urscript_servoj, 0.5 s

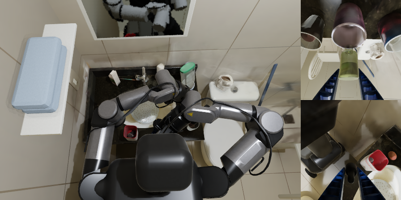R joints -91 -75 68 -130 50 -59 20, 192 -13 215, -32 55 -77, 69 70 21, 24. L joints -98 16 -61 -66 -86 -64 108, 395 -230 177, 3 -54 -84, 100 5 0, 35. Camera 40 -3 1106, 37 0 -93, -4 -100 -2
servoj([-1.5923, -1.3086, 1.1904, -2.2655, 0.8725, -1.0219, 0.3498]) # right
rq_move(195) # right
servoj([-1.7139, 0.2789, -1.0678, -1.1454, -1.5070, -1.1248, 1.8865]) # left
rq_move(166) # left

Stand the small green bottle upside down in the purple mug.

rq_move(255) # right
servoj([-1.5949, 0.2292, -1.1436, -1.1139, -1.5714, -1.0192, 1.9338]) # left
rq_move(255) # left
